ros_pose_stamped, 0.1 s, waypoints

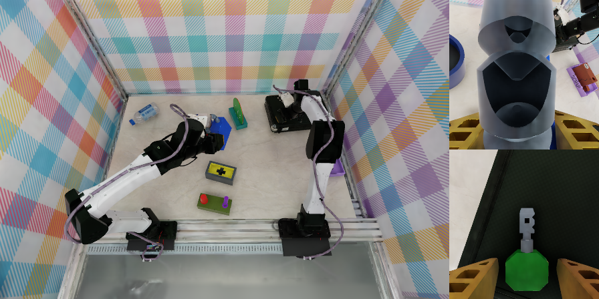R 523 -288 82, 35 18 -92, 44 -90 0, 49. L 269 42 284, 63 -52 -58, -33 -85 40, 40. Camera -172 1 967, 50 1 -87, -1 -100 -1
right_pose: {position: {x: 0.5229, y: -0.2883, z: 0.0819}, orientation: {x: -0.955, y: -0.219, z: -0.196, w: 0.047}}
right_gripper: {position: 0.0492}
left_pose: {position: {x: 0.2692, y: 0.0419, z: 0.2845}, orientation: {x: 0.885, y: -0.076, z: 0.379, w: 0.260}}
left_gripper: {position: 0.0398}

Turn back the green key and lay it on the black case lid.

right_pose: {position: {x: 0.5018, y: -0.2867, z: 0.1297}, orientation: {x: -0.954, y: -0.222, z: -0.195, w: 0.053}}
right_gripper: {position: 0.0499}
left_pose: {position: {x: 0.2957, y: 0.0315, z: 0.2819}, orientation: {x: 0.861, y: -0.166, z: 0.392, w: 0.278}}
left_gripper: {position: 0.0004}
